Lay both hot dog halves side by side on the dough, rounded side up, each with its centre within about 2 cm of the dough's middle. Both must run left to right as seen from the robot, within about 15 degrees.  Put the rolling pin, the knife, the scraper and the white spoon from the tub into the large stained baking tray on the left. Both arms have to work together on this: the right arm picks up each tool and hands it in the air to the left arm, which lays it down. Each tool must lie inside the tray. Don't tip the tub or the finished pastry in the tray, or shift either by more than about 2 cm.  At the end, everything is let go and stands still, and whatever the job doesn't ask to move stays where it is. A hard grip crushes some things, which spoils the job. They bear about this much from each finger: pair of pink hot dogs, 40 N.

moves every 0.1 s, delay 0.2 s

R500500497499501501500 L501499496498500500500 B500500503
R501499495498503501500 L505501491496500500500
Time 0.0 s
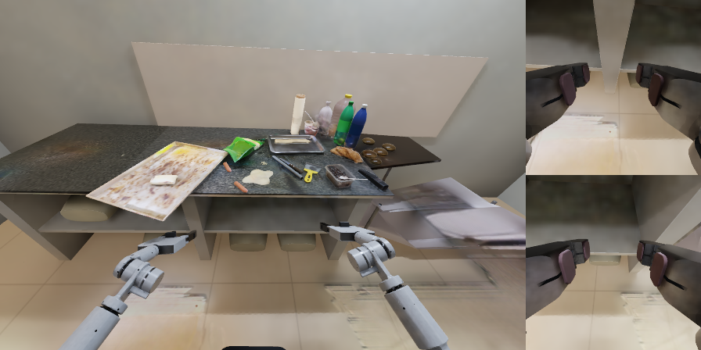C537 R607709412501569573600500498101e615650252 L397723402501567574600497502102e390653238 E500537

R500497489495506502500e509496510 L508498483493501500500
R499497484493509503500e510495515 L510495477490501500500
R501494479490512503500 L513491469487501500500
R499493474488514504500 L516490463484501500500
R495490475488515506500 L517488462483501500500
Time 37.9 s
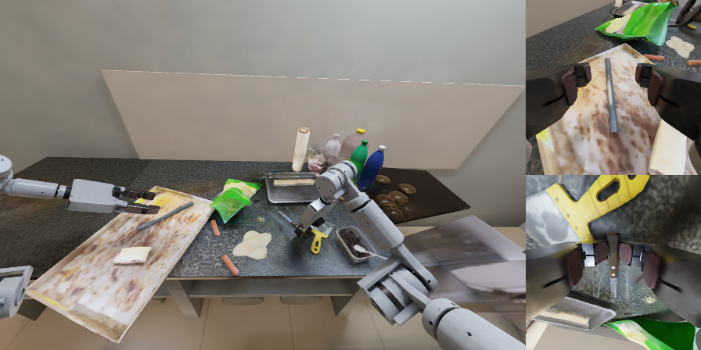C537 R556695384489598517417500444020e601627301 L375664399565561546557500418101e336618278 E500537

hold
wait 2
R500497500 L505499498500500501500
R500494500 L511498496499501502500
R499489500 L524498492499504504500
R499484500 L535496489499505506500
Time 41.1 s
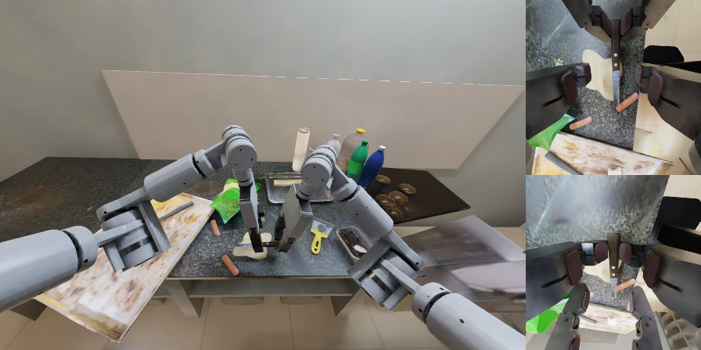C537 R521678357479598500501501400020e591616308 L500668358517599500501500400101e418592320 E500537

hold
hold
hold
hold
hold
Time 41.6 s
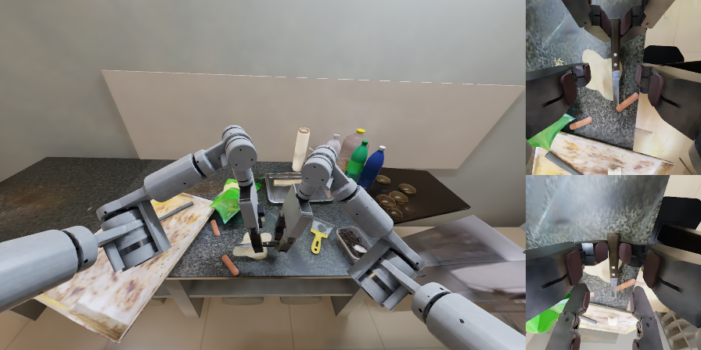C537 R521678357479598500501501400020e591616308 L501668358517599500501500400101e419592319 E500537

hold
L504503499499499500465
L508506499499498501465
L514512497500497502508
L520517495500496503500
L517521496499497502500
L511522497
L506523498
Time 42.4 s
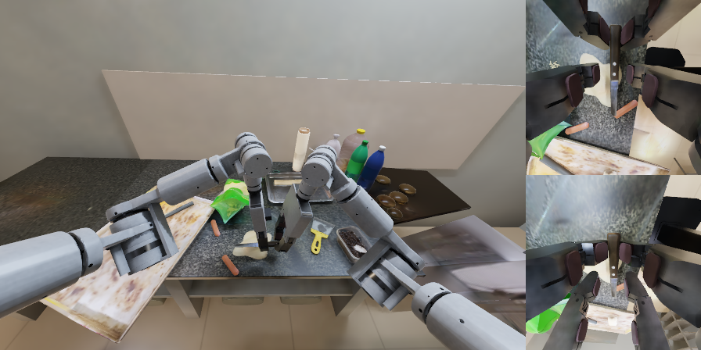C537 R521678357479598500501501400020e591616308 L509674357514599501505500400065e425593318 E500537

L503524499500500500505
L502519499
L501514499
L501507500500500500507
Le503504497
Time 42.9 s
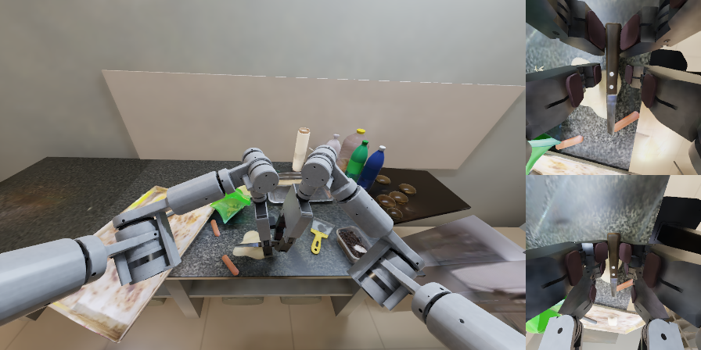C537 R521678357479598500501501400020e591616308 L511684356514599501506500400065e427597316 E500537

hold
L500500499500500500506
hold
hold
hold
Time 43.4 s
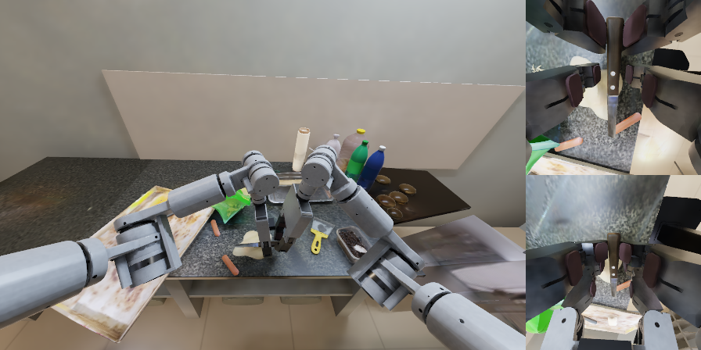C537 R521678357479598500501501400020e591616308 L510685357514599501506500400063e428598315 E500537

hold
hold
hold
hold
L500500500500500500505
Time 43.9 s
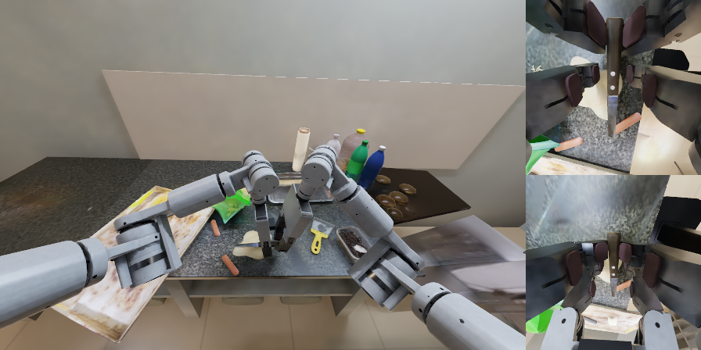C537 R521678357479598500501501400020e591616308 L510685357514599501506500400059e428598315 E500537

hold
hold
L500499500500500500506
hold
hold
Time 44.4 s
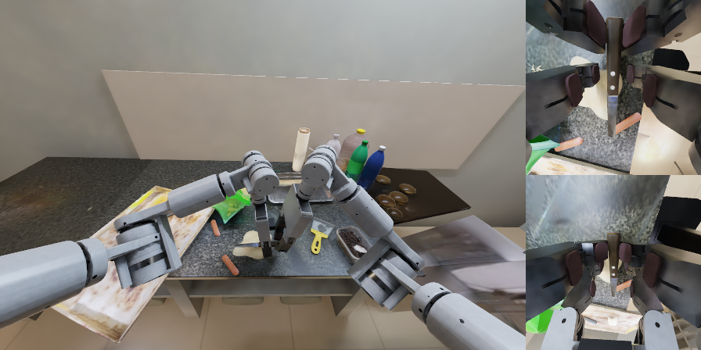C537 R521678357479598500501501400020e591616308 L510685357514599501506500400061e428598315 E500537

L500500500500500500505
hold
hold
hold
hold
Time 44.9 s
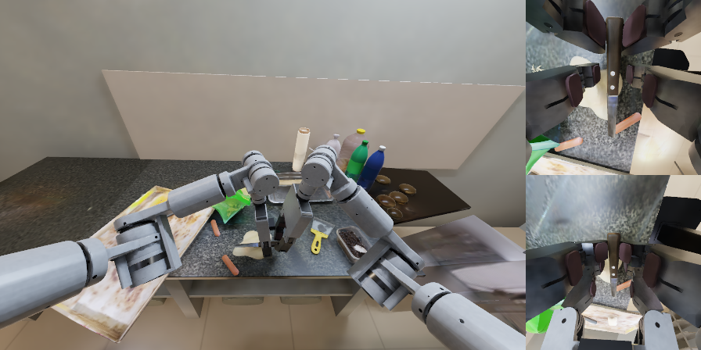C537 R521678357479598500501501400020e591616308 L510685357514599501506500400065e428598315 E500537

L500500500500500500505
hold
hold
L500500500500500500506
hold
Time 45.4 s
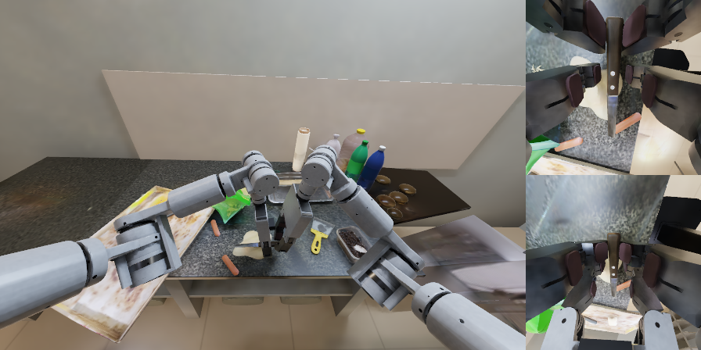C537 R521678357479598500501501400020e591616308 L510685357514599501506500400066e428598315 E500537

hold
L500499500500500500506
hold
hold
hold
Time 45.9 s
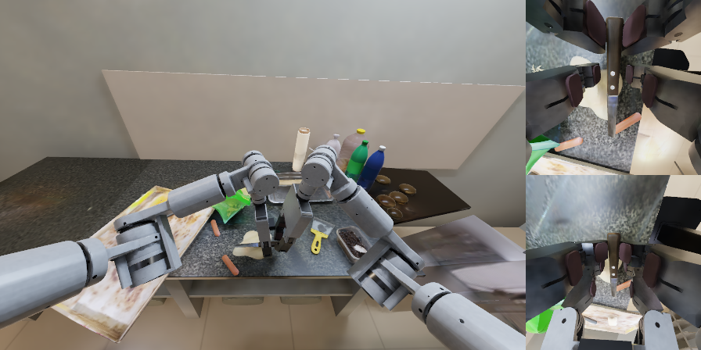C537 R521678357479598500501501400020e591616308 L510685357514599501506500400062e428598315 E500537

hold
hold
hold
hold
hold
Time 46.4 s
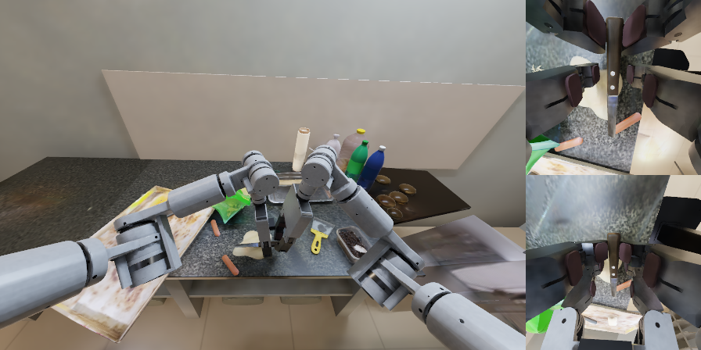C537 R521678357479598500501501400020e591616308 L510685357514599501506500400060e428598315 E500537

hold
hold
L500500500500500500505
hold
hold
